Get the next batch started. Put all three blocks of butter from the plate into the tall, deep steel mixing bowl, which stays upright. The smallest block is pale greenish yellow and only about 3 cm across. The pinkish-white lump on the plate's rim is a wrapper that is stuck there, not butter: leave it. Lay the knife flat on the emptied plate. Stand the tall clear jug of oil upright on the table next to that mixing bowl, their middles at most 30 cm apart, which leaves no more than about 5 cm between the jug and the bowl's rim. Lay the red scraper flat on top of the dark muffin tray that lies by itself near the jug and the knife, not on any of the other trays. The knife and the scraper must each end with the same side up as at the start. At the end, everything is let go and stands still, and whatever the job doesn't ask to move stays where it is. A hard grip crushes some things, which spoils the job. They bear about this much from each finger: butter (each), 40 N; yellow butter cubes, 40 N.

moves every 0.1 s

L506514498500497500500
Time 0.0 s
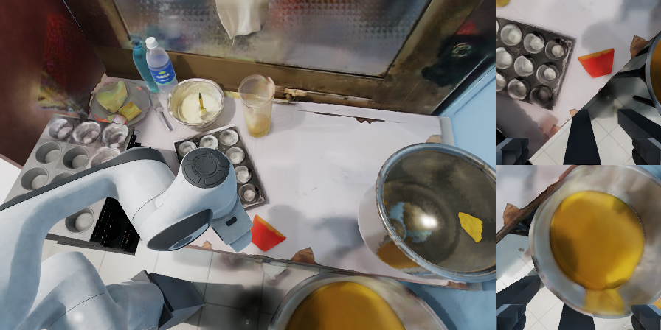C565 R548664211501600499562498422079e458577140 L480665297497600501559502420078e391577227

L512527496500494500500
L517539494500492499500
L520549491499490500500
L521554490499490500500
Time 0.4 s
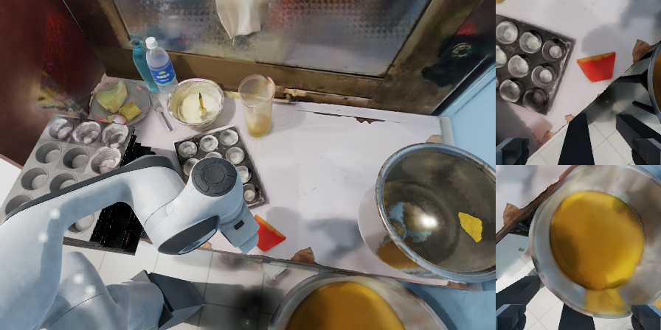C565 R548664211501600499562498422079e458577140 L483671297498600501563502422078e395575229

L521552490499489500500
L521552490499489500500
L521552490499489500500
L521550490499489499500
